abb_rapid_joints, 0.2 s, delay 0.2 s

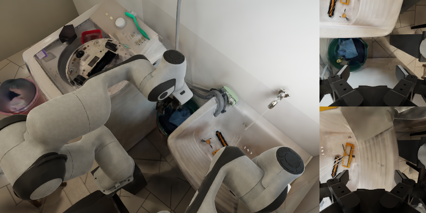R joints 1 -40 0 -154 0 113 45, 327 -205 494, -2 -1 -100, -100 -3 2, 85. L joints 0 -40 1 -153 0 113 45, 333 211 498, -1 -1 -100, -100 -1 1, 85. Camera 28 -81 1300, 30 35 -89, 76 -65 0
T_ROB_R: MoveAbsJ [0.9,-39.9,0.0,-153.7,-0.5,112.5,44.8], vmax, fine, tool0;
T_ROB_R: g_MoveTo 85.0;
T_ROB_L: MoveAbsJ [-0.5,-39.8,1.0,-153.1,0.2,113.0,44.7], vmax, fine, tool0;
T_ROB_L: g_MoveTo 85.0;

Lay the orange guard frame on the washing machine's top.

T_ROB_L: MoveAbsJ [-4.1,-30.1,-4.7,-147.4,-2.7,116.2,40.1], vmax, fine, tool0;
